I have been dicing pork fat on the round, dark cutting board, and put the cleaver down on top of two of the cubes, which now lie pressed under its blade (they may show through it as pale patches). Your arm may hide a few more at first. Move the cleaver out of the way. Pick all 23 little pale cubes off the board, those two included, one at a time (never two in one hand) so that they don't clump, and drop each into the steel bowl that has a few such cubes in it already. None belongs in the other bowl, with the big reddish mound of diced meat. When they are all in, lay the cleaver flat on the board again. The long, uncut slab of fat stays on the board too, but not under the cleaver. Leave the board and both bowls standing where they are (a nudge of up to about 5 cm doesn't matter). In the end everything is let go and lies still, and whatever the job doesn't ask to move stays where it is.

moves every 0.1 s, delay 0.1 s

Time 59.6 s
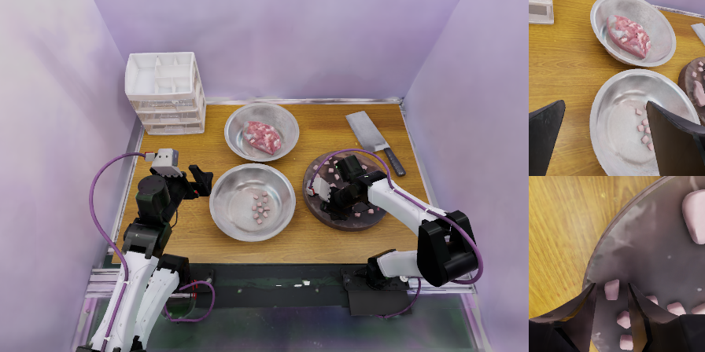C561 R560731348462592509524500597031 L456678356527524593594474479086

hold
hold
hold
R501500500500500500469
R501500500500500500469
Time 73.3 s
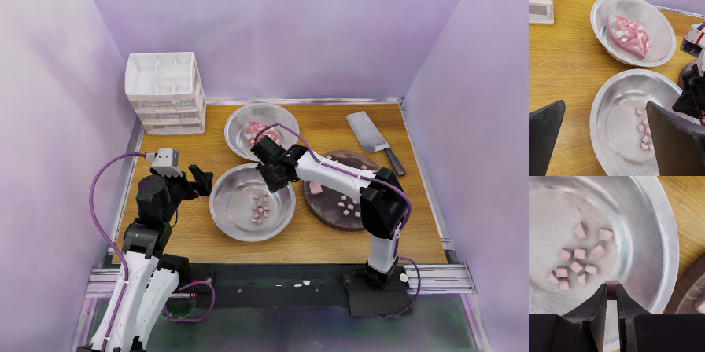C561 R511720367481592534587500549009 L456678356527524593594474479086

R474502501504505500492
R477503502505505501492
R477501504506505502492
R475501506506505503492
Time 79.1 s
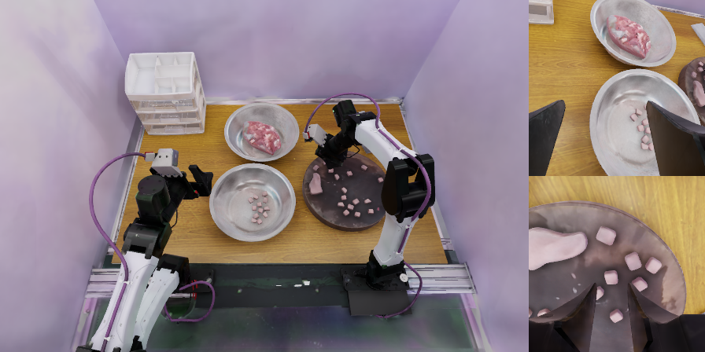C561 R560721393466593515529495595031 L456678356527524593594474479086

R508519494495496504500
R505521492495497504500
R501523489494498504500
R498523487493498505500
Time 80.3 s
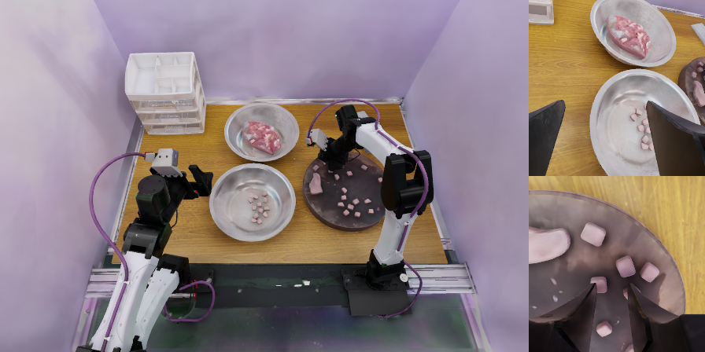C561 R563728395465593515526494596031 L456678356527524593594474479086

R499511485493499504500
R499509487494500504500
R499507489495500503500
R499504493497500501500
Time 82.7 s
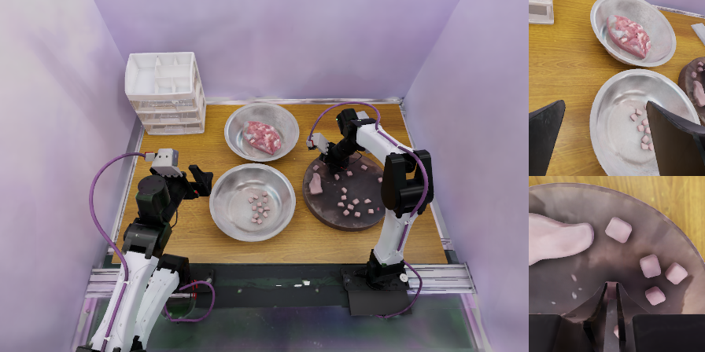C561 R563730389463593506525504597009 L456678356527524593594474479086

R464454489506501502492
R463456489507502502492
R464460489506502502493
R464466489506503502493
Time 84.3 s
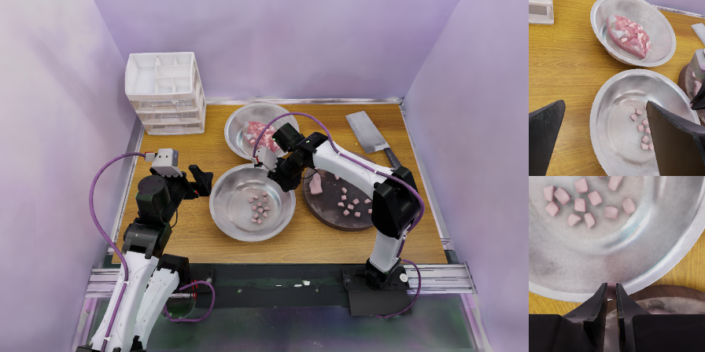C561 R517716363461592504522505598008 L456678356527524593594474479086

R478516505506505503493
R480518508506505503493
R481521506506504503493
R483516506506503502493
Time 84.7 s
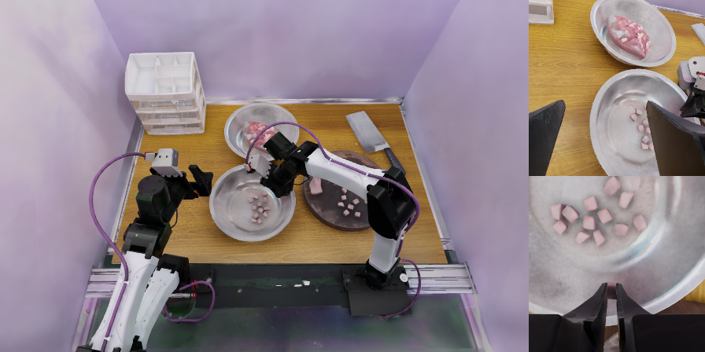C561 R512721361461592505524504597008 L456678356527524593594474479086

R485513507507503503493
R487510510507503503493
R489511510507503503493
R490511509506502503493
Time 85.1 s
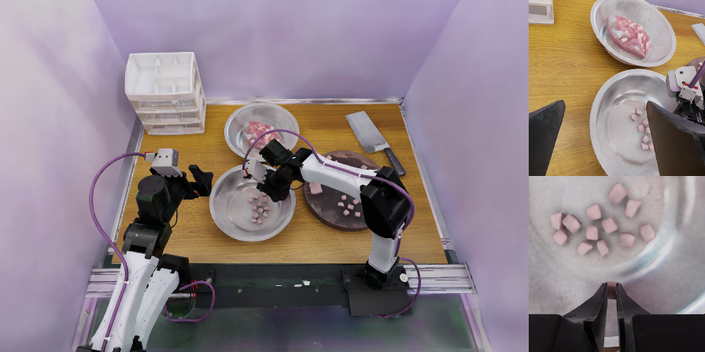C561 R510726359461592506524504597008 L456678356527524593594474479086

R490511509506502503493
R490510509506502503493
R490510508506502503493
R490509508506502502493
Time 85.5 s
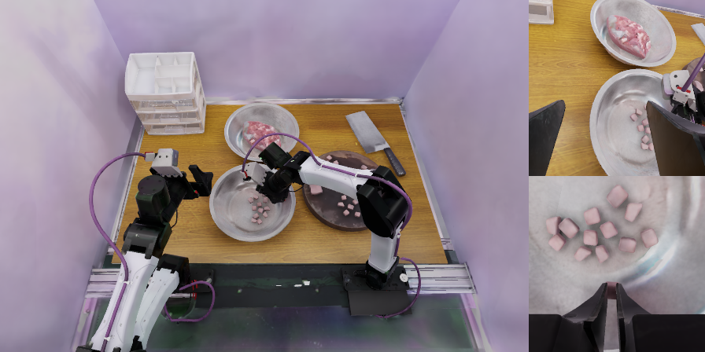C561 R509729359460591506524504597008 L456678356527524593594474479086

R491506508506502502493
R492503509506502502493
R493501509505502502493
R494501509505502502493
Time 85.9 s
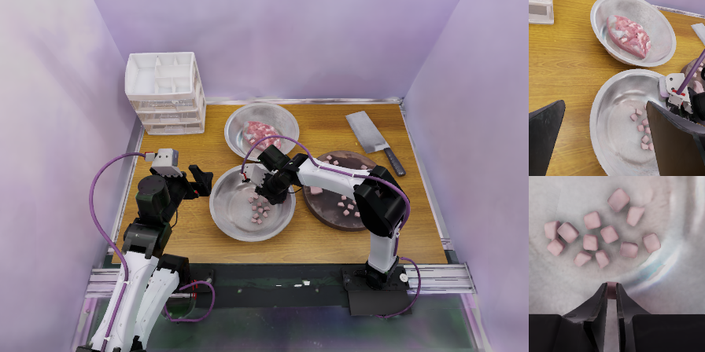C561 R509731359460591507524503597008 L456678356527524593594474479086

R494501509505502502493
R494501509505502502493
R495500508505502502493
R496500505503501502493
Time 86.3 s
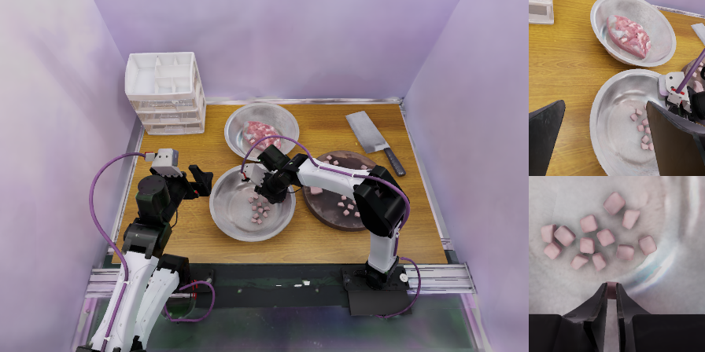C561 R508731360459591509525502597008 L456678356527524593594474479086

R497500503
R498499501
hold
hold
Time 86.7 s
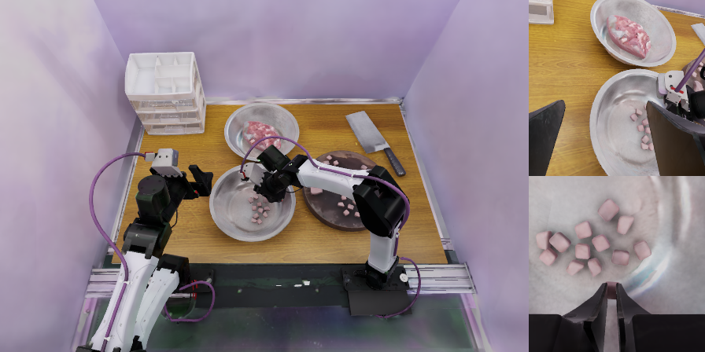C561 R507731362458590512526500597008 L456678356527524593594474479086

hold
hold
R501499499500500499529
R501499499500500499529
R501499499500500499526
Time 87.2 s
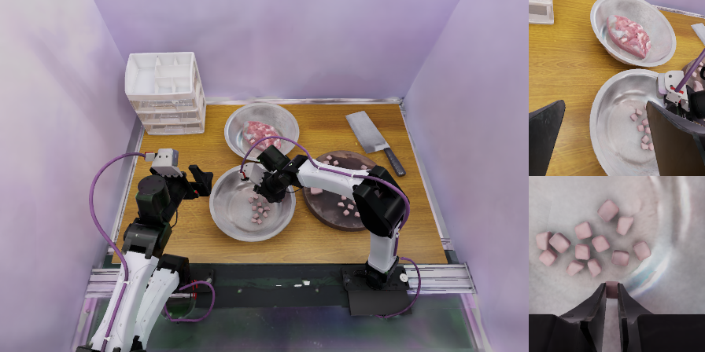C561 R507731362458590512526500597023 L456678356527524593594474479086

hold
hold
hold
hold
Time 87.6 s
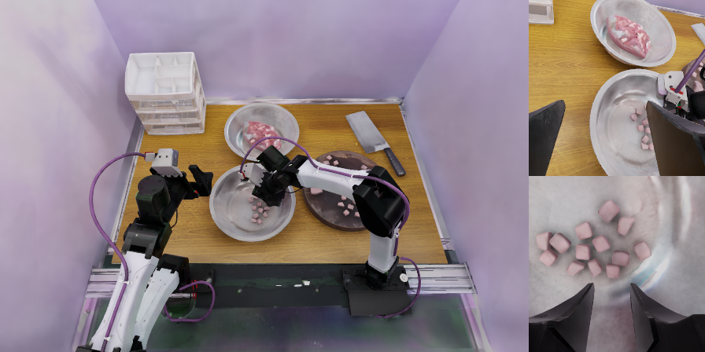C561 R507731361458590512526499597037 L456678356527524593594474479086

R503487501500503500500
R504476503500506500500
R510462510500509500500
R513448517501511501500
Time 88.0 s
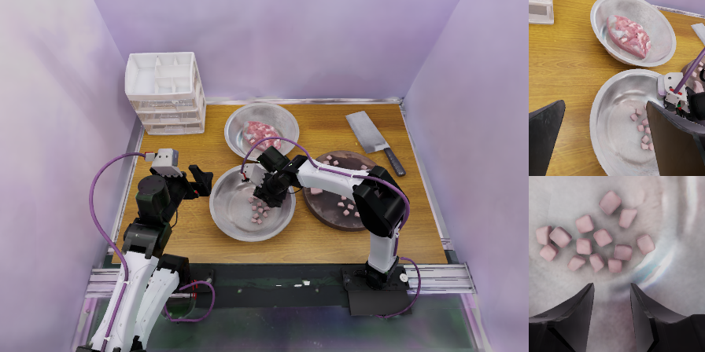C561 R509731360462592510528501596037 L456678356527524593594474479086

R518444525503512503500
R525448528503513502500
R533461530502514501500
R536471530501513500500
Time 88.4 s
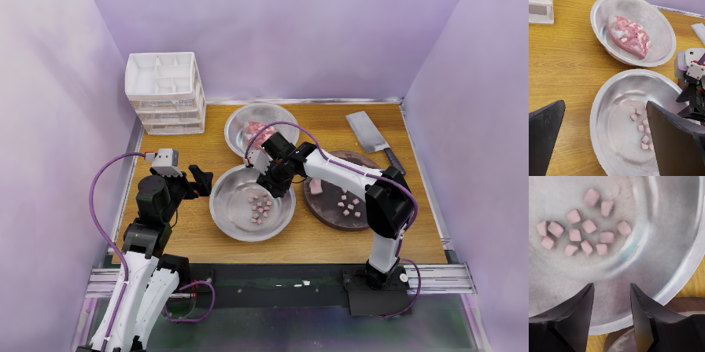C561 R513719366462591515538500593037 L456678356527524593594474479086

R536479530501512500500
R536480531501512501500
R534482533503511502500
R533484534503510502500
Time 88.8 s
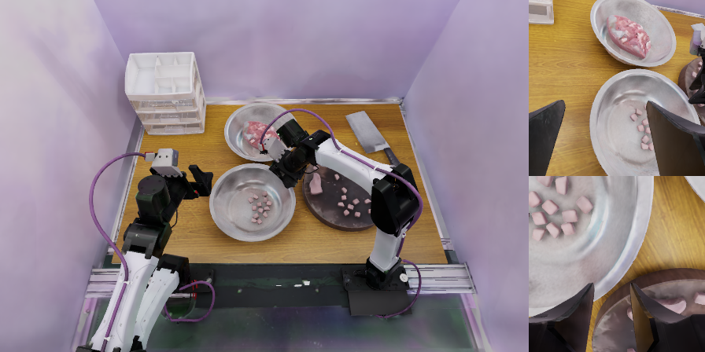C561 R525717374467593517550501587037 L456678356527524593594474479086

R533489533503510502500
R532493533503509502500
R531499533503509501500
R530503533503508501500
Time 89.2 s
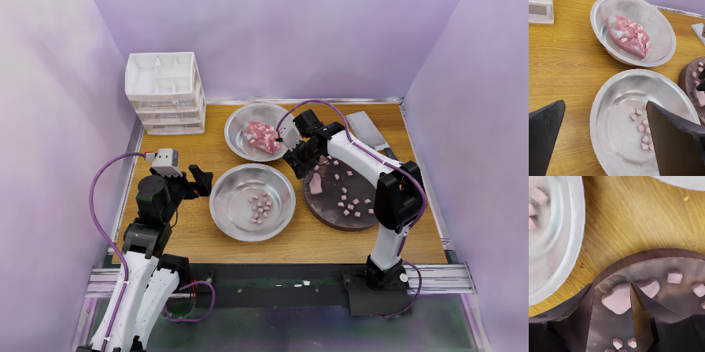C561 R535717381470593521560501580037 L456678356527524593594474479086

R528510534503508501500
R527513535503508500500
R518509529504505501500
R514511526505503501500
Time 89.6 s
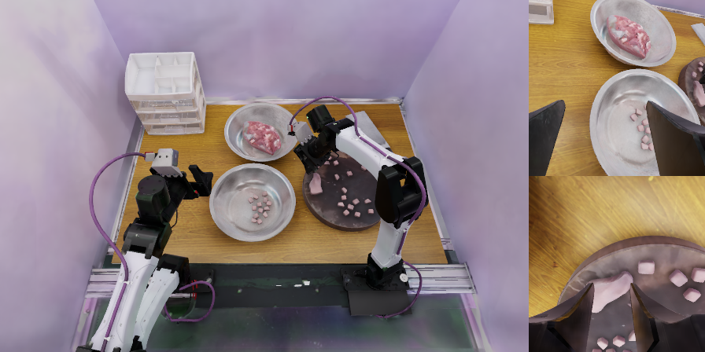C561 R545720388473594523568502573037 L456678356527524593594474479086

R510510524506501501500
R511513523505500501500
R512516519504500501500
R510517513
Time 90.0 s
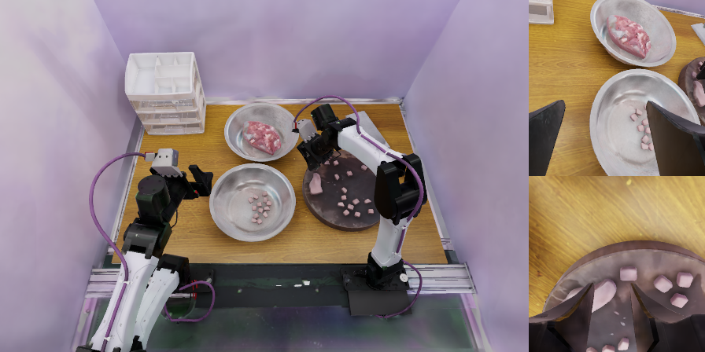C561 R549723393474593526571501570037 L456678356527524593594474479086

R506516509
R503514508502498501500
R502513509502498501500
R502514508
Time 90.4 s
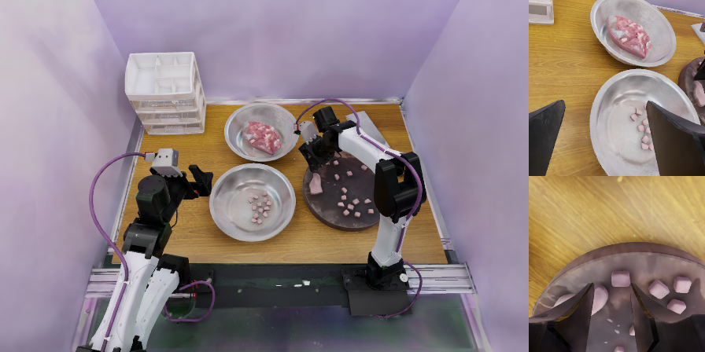C561 R550727394474593526572500570037 L456678356527524593594474479086

R503514507
R503512506
R503509506
R503506506
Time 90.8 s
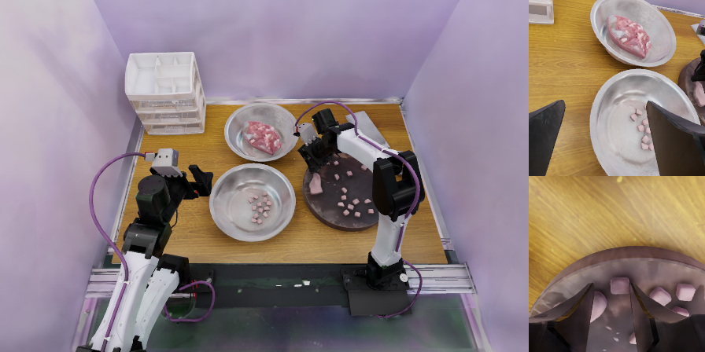C561 R550730394474593526571500570037 L456678356527524593594474479086

R503505506
R503505506
R503505506
R503505505
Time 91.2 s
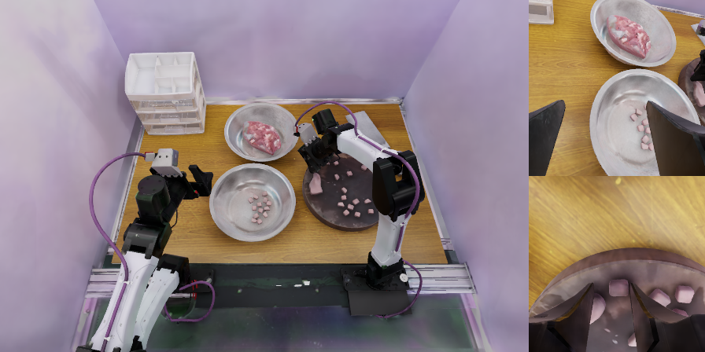C561 R550730395474593527571500570037 L456678356527524593594474479086

R501503503
hold
hold
hold
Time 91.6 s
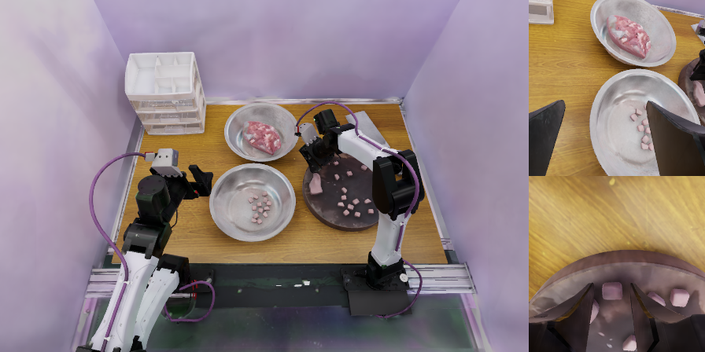C561 R551731396473592527571499571037 L456678356527524593594474479086

hold
hold
hold
R500500499500500500463
R500500499500500500463
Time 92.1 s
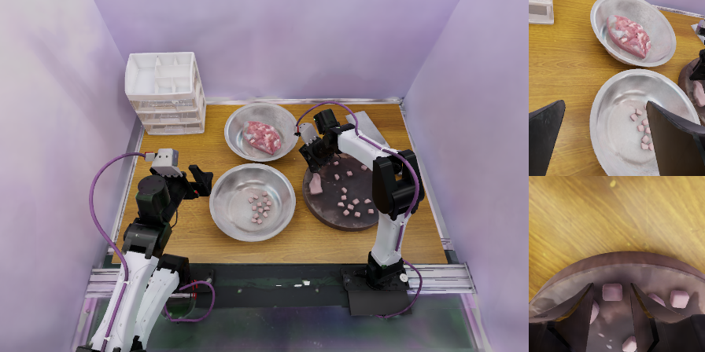C561 R551731396473592527570499571030 L456678356527524593594474479086

R500500499500500500477
R500500498500500500489
R500500498500500500489
R500500498500500500489
R498492497
R496484496
R487472490
R478460484
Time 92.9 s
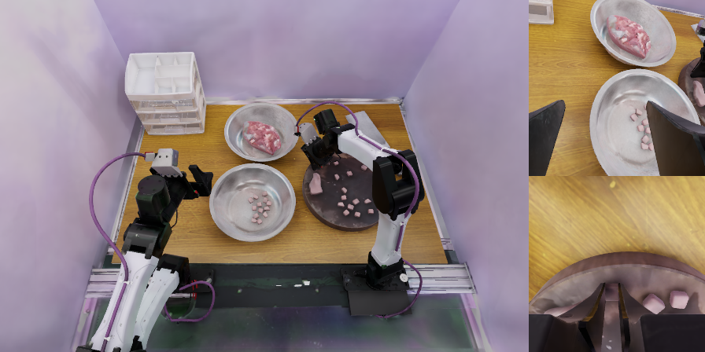C561 R551731396473592527570499571012 L456678356527524593594474479086

R470454479
R463449480504501502490
R463452481505503502490
R466458481505504501490
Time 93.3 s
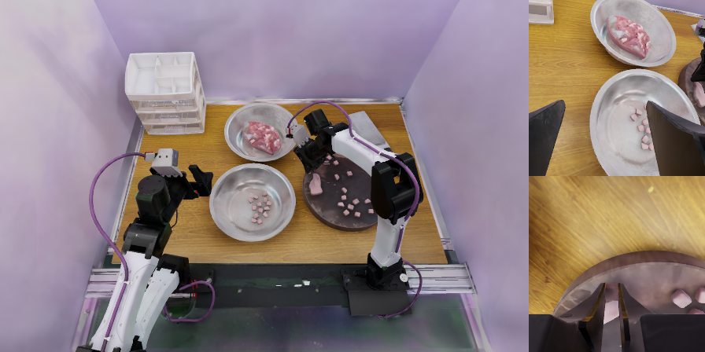C561 R543727390472593523568502573012 L456678356527524593594474479086

R466464481505505500490
R465468481505505500490
R464469481505505501490
R463469482506506502490
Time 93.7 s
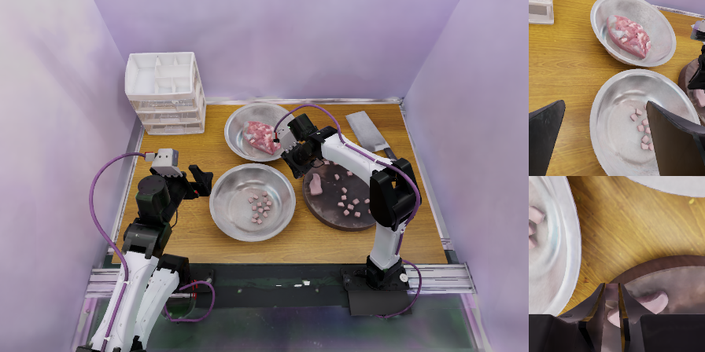C561 R531722381472593523567502574012 L456678356527524593594474479086

R463471484506506502490
R462473483507506502490
R460477483506505503490
R461481483506505502490
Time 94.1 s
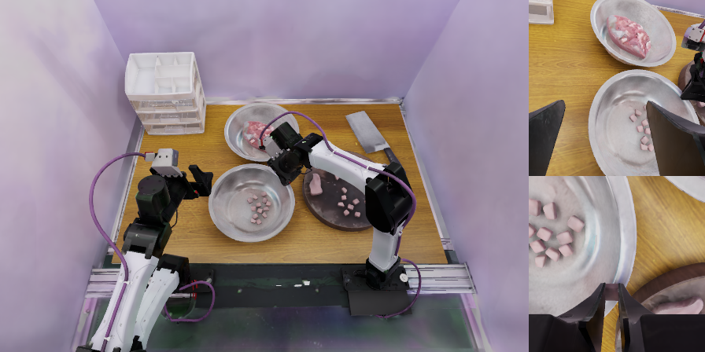C561 R521720374472593523567502574012 L456678356527524593594474479086

R461486486506506503490
R461491488507506503490
R460499488506506502490
R460504489506506502490
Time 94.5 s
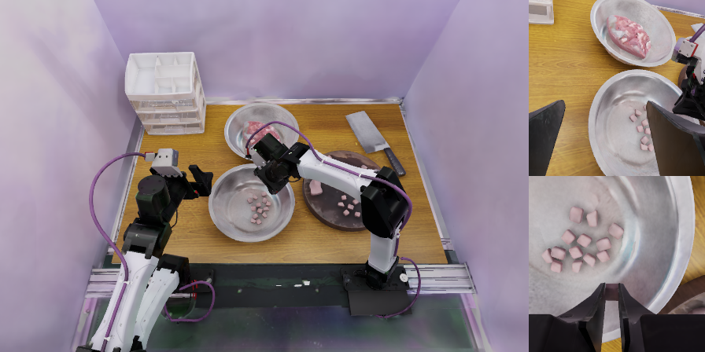C561 R509720365471593524567502574012 L456678356527524593594474479086

R470500497506506502490
R472500500507506503490
R474499504507506504490
R473500503507505504490
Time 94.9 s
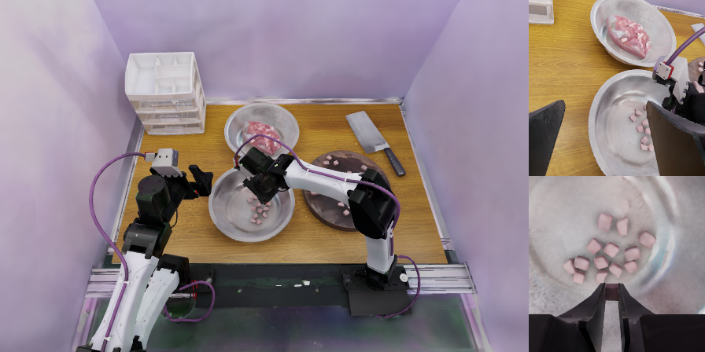C561 R502725359473593524567501574012 L456678356527524593594474479086

R477499503506504503490
R480499503506504503490
R483498505506504503490
R484498506506504504490
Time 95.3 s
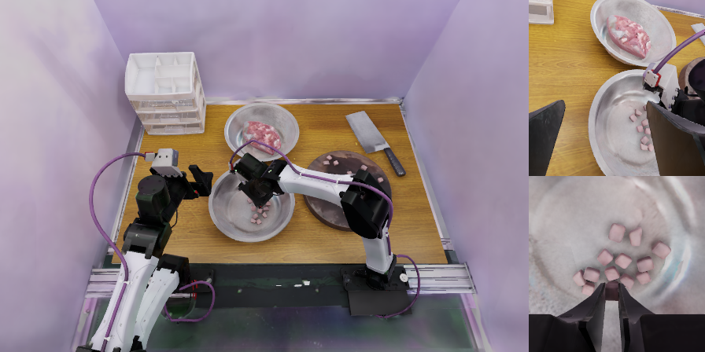C561 R498728358472593525568501573012 L456678356527524593594474479086

R486500504506504503490
R488502503505503502490
R490504502505503501490
R491506501504503500490
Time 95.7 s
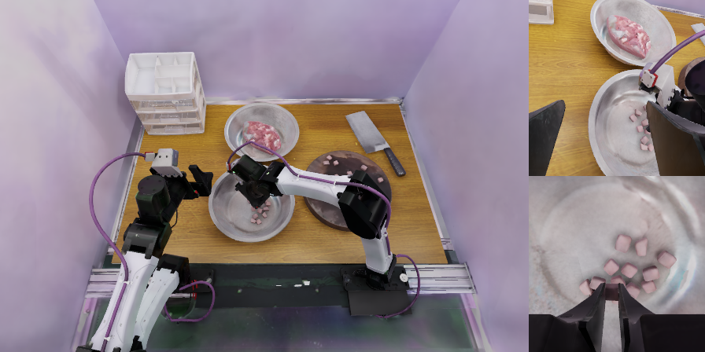C561 R495729358469591527569501573012 L456678356527524593594474479086

R493506501504503500490
R494503501504503500490
R495500502504503500490
R496498503504503500490
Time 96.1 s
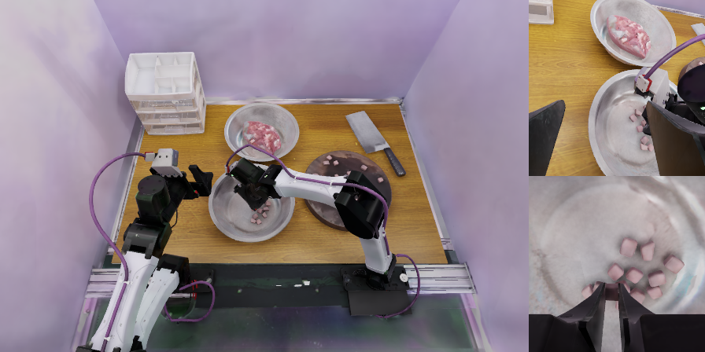C561 R494731357469591527569501573012 L456678356527524593594474479086

R496498504504503500490
R496498503504503500490
R496498503504503500490
R497498503503503500490
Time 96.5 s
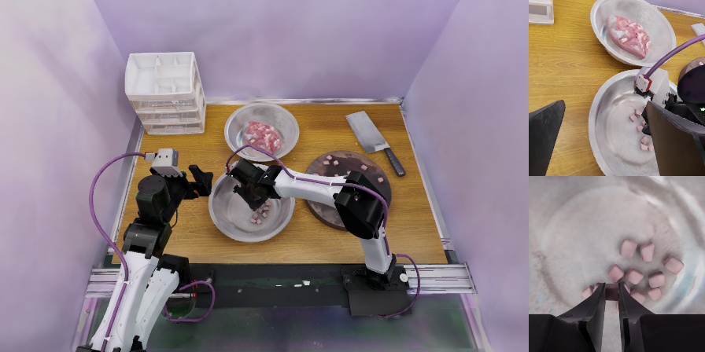C561 R494731357470591528569501572012 L456678356527524593594474479086

R498498502
R499498503
R499498503
R498498502
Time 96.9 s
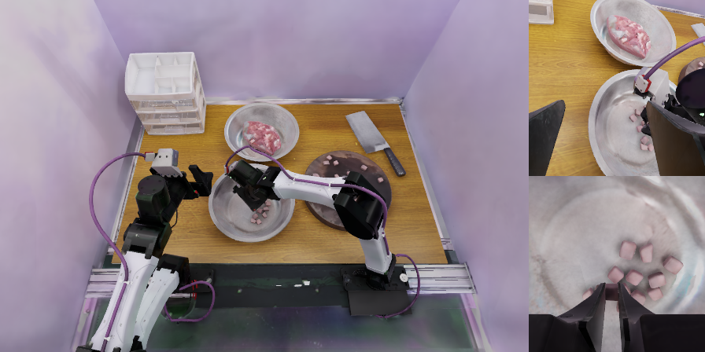C561 R494731357471591531571499571012 L456678356527524593594474479086

R498498501
R498498501
R498497501
R498497501
R498497501
R498497501
R498497501
R498497501
R499498500
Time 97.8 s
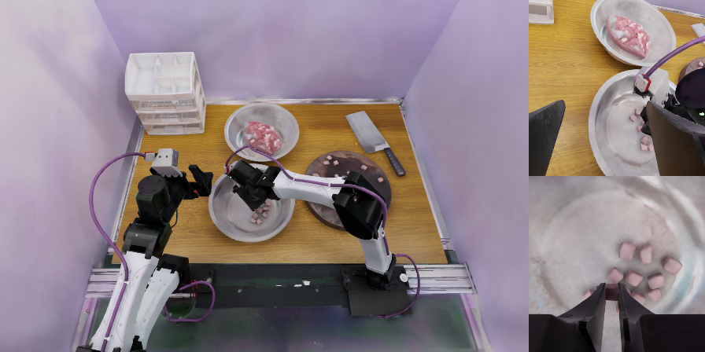C561 R493731358471590531571499570012 L456678356527524593594474479086

hold
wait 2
R501500499500499499522
R501500499500499499522
R501500499500499499520
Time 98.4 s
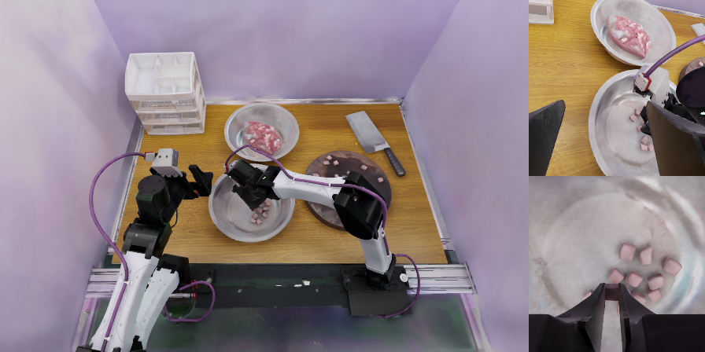C561 R493731358470590531571499570013 L456678356527524593594474479086

hold
hold
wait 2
R508491500499503499500
R515481501499506499500
